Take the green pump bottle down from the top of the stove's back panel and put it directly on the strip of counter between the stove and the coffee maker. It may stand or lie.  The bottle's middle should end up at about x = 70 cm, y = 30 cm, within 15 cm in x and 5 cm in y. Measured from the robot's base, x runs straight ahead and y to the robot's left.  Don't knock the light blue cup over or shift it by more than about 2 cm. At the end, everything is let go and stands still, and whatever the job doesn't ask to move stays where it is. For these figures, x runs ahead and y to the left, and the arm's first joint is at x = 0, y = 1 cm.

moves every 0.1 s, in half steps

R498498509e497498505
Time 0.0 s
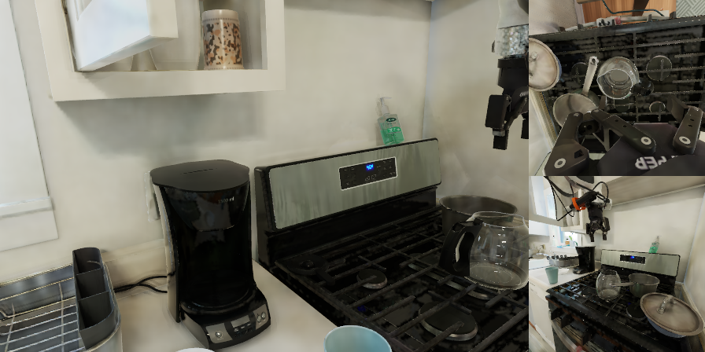C514 R621532417509599509411512456088e661456301

R490494537507502503500e492494518
R481488578514504507500e483488541
R470480630523508511500e471480570
R466474680530514516500e458476602
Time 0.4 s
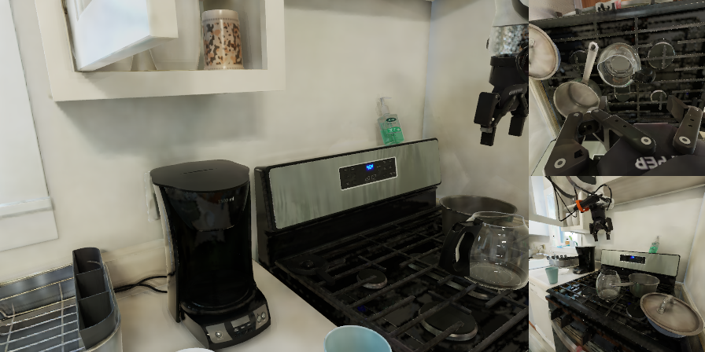C514 R617530426504598517410512458088e659455305

R463470724535518517500e446476631
R465470756539520518500e438480658
R468470780543520519500e432490676
R479482712532516513500e448496639
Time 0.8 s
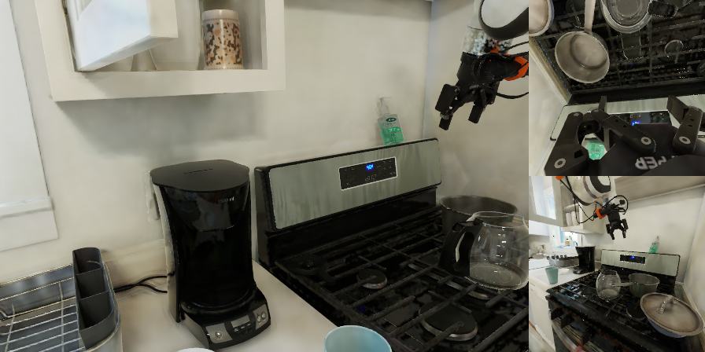C514 R613525455497593536407510466088e654452319

R485484719534516513500e449508645
R489480730539518516500e451520651
R495472756549518517500e447534664
R503478764551518517500e447548672
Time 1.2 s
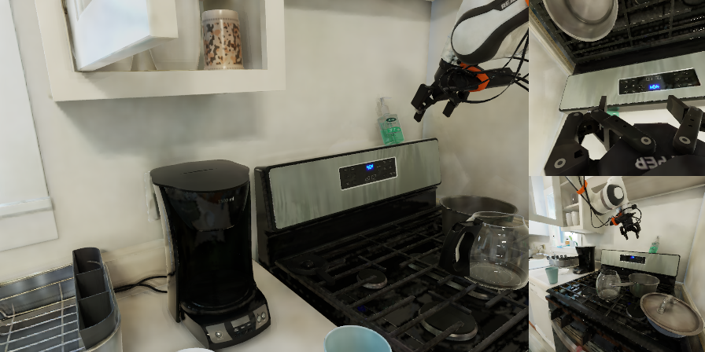C514 R611522490493582557403508476088e647454340

R509488752551516515500e450560674
R510496730546514512500e455570662
R511498699543512511500e463572644
R509496666539508509500e471570622
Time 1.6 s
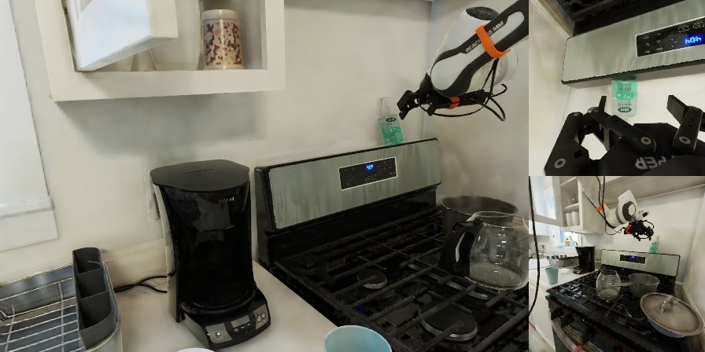C514 R613523519492566574402507483088e641462361

R507492630532506507500e479560595
R505488593524504505500e485546567
R502484561515504505500e491530543
R501482539509504502500
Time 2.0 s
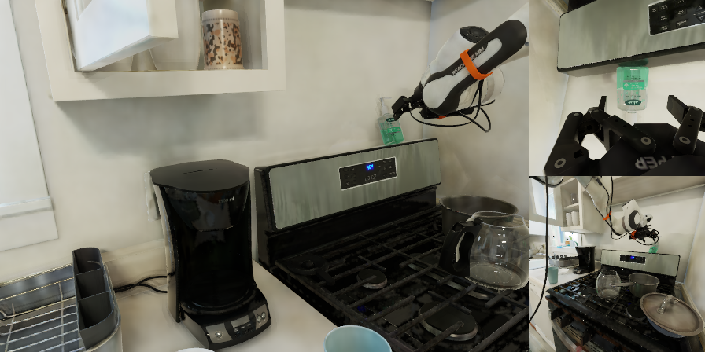C514 R614524531492558581401506485088e639468370

R501482524507502503500
R502482518
R504486516
R504488516
